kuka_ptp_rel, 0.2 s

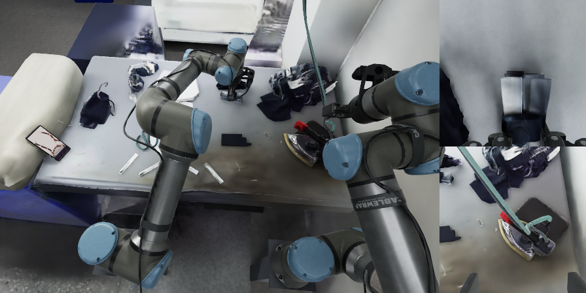R joints -74 -55 -112 -79 83 16, 369 -377 398, 44 -2 -90, -4 -100 1, 88. L joints -107 -146 -51 -72 91 80, 753 -58 18, 0 0 -100, -99 13 0, 26. Camera -90 -33 982, 49 1 -87, 7 -100 2

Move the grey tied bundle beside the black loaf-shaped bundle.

L: PTP_REL {A1 0.00, A2 -0.08, A3 -0.08, A4 0.15, A5 0.01, A6 0.02}
L: GRIP(46.2)
